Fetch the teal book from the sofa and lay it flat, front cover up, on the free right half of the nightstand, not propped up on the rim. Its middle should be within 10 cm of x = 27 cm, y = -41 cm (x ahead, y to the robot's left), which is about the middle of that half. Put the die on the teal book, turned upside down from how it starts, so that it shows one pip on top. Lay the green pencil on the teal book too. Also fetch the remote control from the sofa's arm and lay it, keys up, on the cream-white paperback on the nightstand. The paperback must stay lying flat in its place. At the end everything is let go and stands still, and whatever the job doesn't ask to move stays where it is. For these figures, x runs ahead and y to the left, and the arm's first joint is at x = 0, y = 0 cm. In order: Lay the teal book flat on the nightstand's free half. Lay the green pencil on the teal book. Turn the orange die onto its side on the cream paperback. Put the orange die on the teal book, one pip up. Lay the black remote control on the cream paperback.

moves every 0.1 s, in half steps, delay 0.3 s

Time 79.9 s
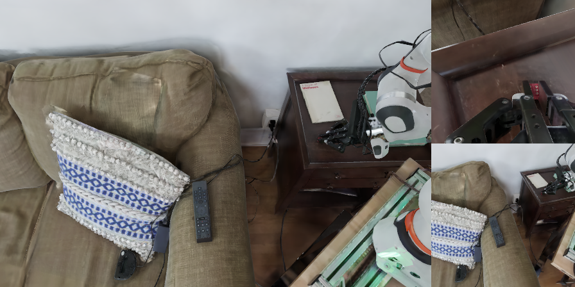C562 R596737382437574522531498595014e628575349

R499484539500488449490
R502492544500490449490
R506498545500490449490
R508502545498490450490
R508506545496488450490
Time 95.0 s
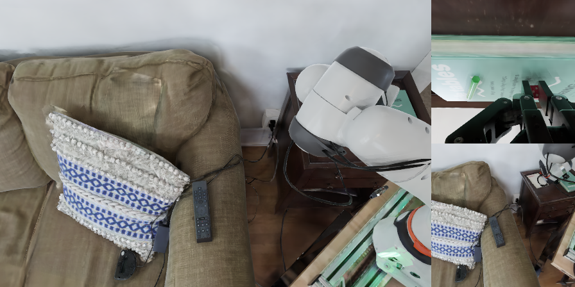C562 R661732409570571508489500599014e560617334

R502502500500498500540
R502500500500498500540
R500500500500498500540
R500500502500498500540
R492482500500498500535
R482464500500498500526
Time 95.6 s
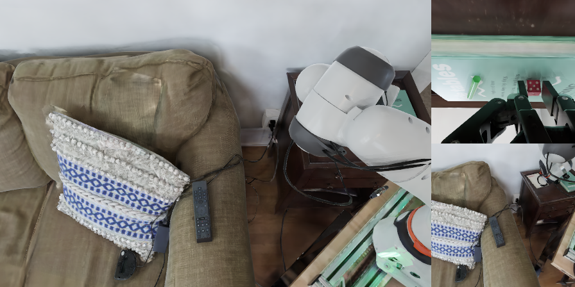C562 R662732409570571507489500599033e560616333

R458452486496494501517
R435448470491490502508
R423452459488490505500
R416460449486488507500
R415466443486486507500
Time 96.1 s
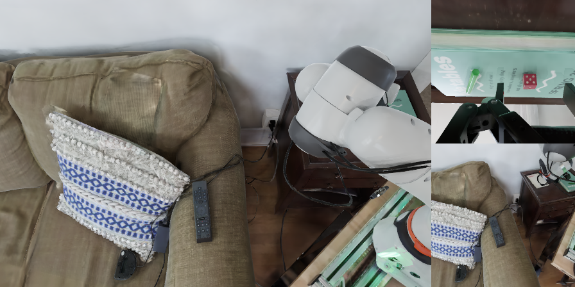C562 R659729409570571509487501599068e559614331

R421470444486486507500
R421470442484486506500
R421470444484486508500
R422470448484486508500
R420470448486484509500
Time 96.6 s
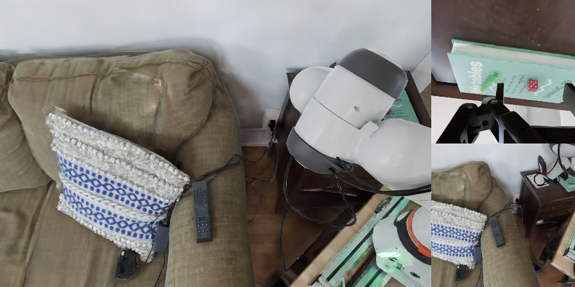C562 R642724400566574510476509597068e555603318

R418470448486484509500
R422472448486486509500
R420472448486486509500
R417472449486484507500
R421472452486484507500
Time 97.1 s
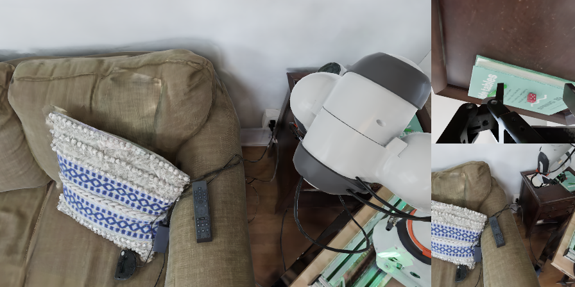C562 R627720391562578510465516592068e554593305

R419472452486484507500
R419472452487484509500
R421472452487484509500
R419474452487484509500
R417474451487484509500
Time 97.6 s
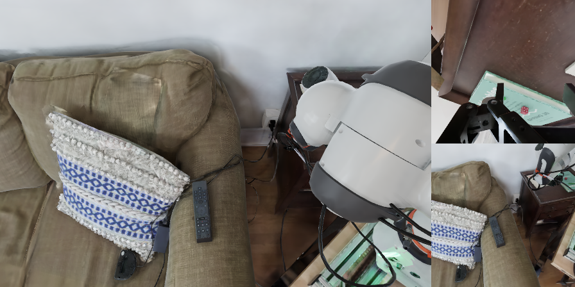C562 R612717382557581509454523586068e557584294

R420476454488486507500
R418476454488484507500
R418476454488484507500
R420476456490484508500
R418476456489484510500
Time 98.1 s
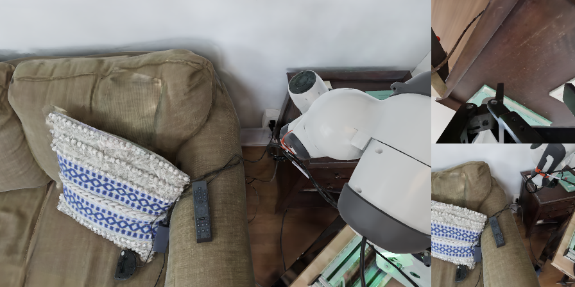C562 R597715373552585509443527577068e562577284

R416478455489482510500
R418478456490484508500
R416480455490484508500
R414478457490482508500
R413478461490484508500
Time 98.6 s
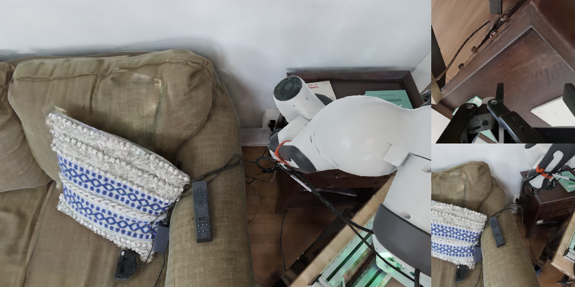C562 R583713365547588509433529568068e567571278

R410478462492482508500
R408478462492482508500
R410480462492482508500
R409480460492482508500
R407482459492482506500
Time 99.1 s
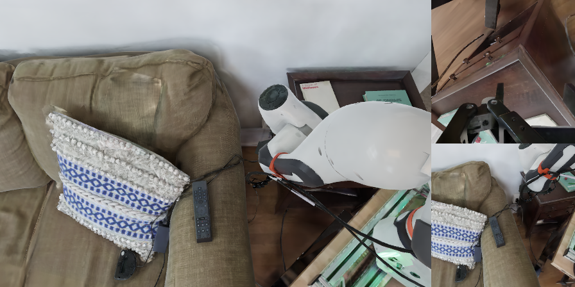C562 R567711355541591509422530556068e573566274

R409484460492482506500
R405486457492482506500e510492500
R406488455492482506500e508494502
R408488455492482506500
R408488455492482506500
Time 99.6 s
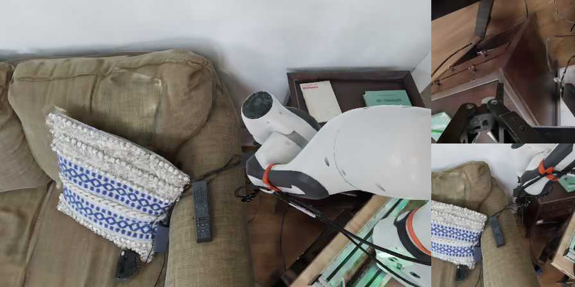C562 R552709346535593509414528543068e577564273

R406490455492482506500
R410490456493482504500
R410492456493482504500
R408494455493480504500
R412496456493482504500
